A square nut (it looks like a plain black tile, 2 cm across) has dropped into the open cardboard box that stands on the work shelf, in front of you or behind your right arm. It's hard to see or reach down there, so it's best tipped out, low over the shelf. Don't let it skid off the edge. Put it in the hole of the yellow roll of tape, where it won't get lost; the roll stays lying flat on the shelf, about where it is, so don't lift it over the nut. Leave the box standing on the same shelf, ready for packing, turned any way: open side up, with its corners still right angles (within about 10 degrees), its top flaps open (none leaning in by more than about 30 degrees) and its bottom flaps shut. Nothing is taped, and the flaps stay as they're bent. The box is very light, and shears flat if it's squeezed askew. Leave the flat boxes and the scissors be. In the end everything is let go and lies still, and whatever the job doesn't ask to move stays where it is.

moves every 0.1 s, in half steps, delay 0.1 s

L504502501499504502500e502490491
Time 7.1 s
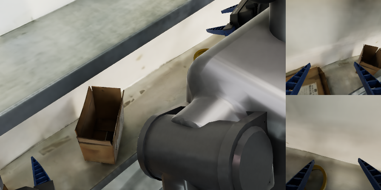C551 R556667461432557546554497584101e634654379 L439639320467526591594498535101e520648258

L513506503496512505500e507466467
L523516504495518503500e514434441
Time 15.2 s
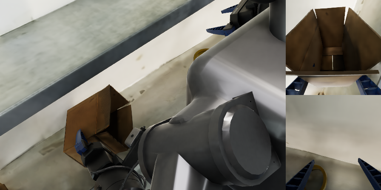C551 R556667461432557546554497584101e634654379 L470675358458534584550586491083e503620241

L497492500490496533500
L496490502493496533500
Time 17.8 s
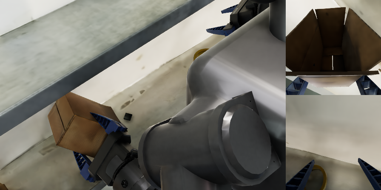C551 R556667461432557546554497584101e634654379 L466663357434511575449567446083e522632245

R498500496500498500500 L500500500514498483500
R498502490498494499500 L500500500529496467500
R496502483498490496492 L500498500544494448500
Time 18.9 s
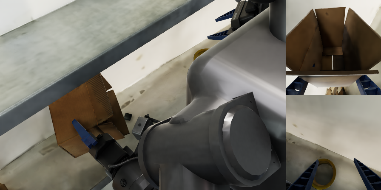C551 R553667451427561531537497593078e642648384 L467664357436514575536592513083e518630244

R494506476498486493494 L495520493510502467500
R494504476498486496491 L495520493510502467500
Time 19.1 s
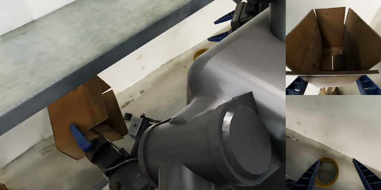C551 R552668449427563527532497595073e644646386 L466666357438519576548586517083e516628243

R494504476498486496494 L494520492509502465500
R494504479498488496492 L492520493510502464500
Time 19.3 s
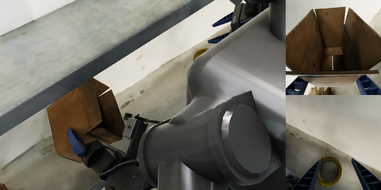C551 R552668446427564523527498596068e645645387 L466669356442524577559578520083e513625242

R494504479498488496495e518478518 L494520495512502465500
R494502479498488496493e521474518 L494520492510504467500
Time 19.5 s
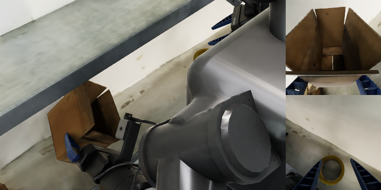C551 R551668444426565519523498597063e646644389 L465671355446528579569568523083e510622241

R497504482498490496495 L492522491509504465500
R496504483498492499494 L492522491509502465500
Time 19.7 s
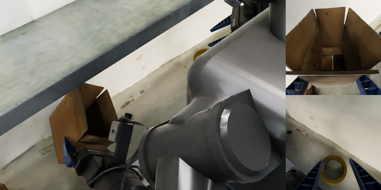C551 R550668443427566516520498598059e648642390 L465673355451532581578557525083e508620240

R496504483500492497500 L494522492509502468500
R498504490500494497500e510484513 L495514493504502483500
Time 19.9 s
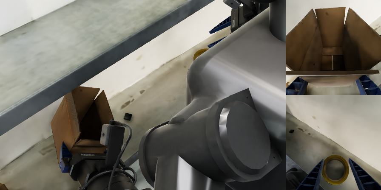C551 R550669441427567514517498598056e648641391 L465675354456535583585546526083e507618240

R497500492498494499500e511482515 L494512495503500484500
R499502492 L495514496508500475500
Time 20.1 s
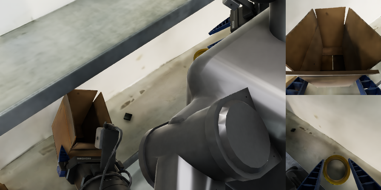C551 R549669440427567512515498599056e649640392 L464676353458536583588540527083e507617240

R499502492498496499500 L494514495505502478500
R499502492500496497494 L492512493504500483500
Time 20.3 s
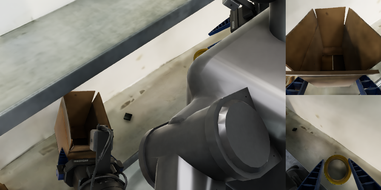C551 R549669439427567511514499599056e649639393 L464678353462538584591532527083e507618240

R498502493500496497494 L497512495506502481500
R497502495 L494512495506500481500
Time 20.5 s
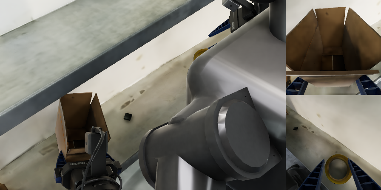C551 R549669439427568510513499599051e650639393 L464679353466539586593524527083e509618240

R498502496498496499500 L491510495506500484500
R500500494e508488509 L494508498505500485500
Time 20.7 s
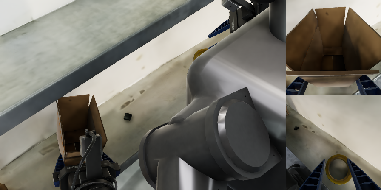C551 R549669438427568509512499599050e650639394 L464681352468539586595517527083e510619240

Re508488507 L493506496503500487500
R500502494 L498506499503502490500
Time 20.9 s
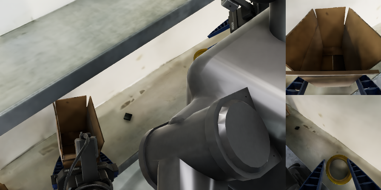C551 R549669438428568509511499599050e650638394 L463681352470540587596512527083e511620240

R498502496 L496506499503500490500
R498500496500498500500 L496504499505500488500
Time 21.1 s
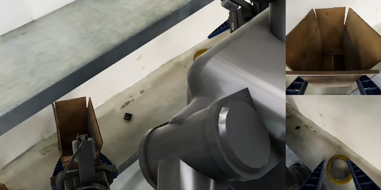C551 R549669438427568508511499599050e650637394 L463682351472540587596508527083e511621240

L496504499503500490500
L496504499502500494500
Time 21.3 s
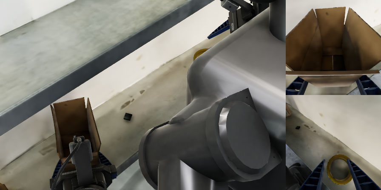C551 R549669437427568508510499599050e650637394 L463683351473540588596504527083e511622241

R500500497500498500500 L497506500501500496500
R500502497 L496506502
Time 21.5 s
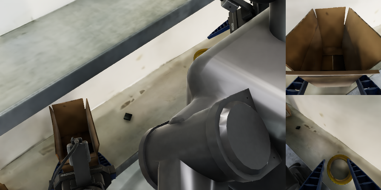C551 R549669437427568508510499600050e650637395 L463683351474540588596502527083e511622241

R500502497498498499500 L499506502503500497500
Re503492508 L497504500
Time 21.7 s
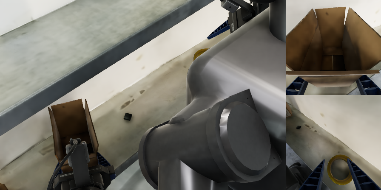C551 R549669437428568507509499600050e651637395 L463684351475540588596501527083e512623241

R500500497 L497504500
R500500497500498500500 L499504502
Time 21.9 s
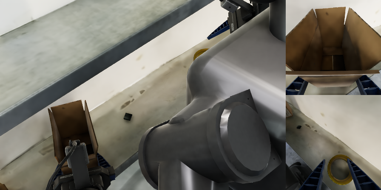C551 R549669437428569507509499600050e651637395 L463685351475540588596501527083e512624241

hold
hold
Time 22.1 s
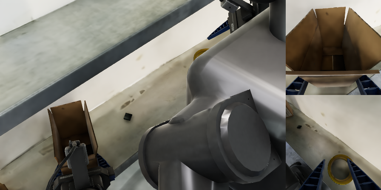C551 R549669437428569507509499600050e651636396 L463685351474539588596500528083e513624242

hold
hold
L500500500500500500519
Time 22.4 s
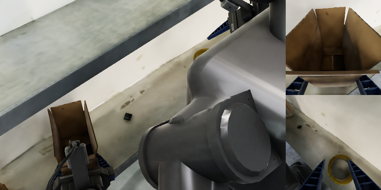C551 R549669437428569506508500600050e651636396 L463685351475539588596500527083e513625242

L500500500500500500519
L500500500500500500513
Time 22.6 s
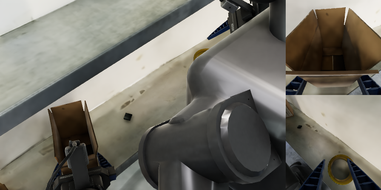C551 R549669437428569506508500600050e651636396 L463685351475539588596500527099e513625242

hold
hold
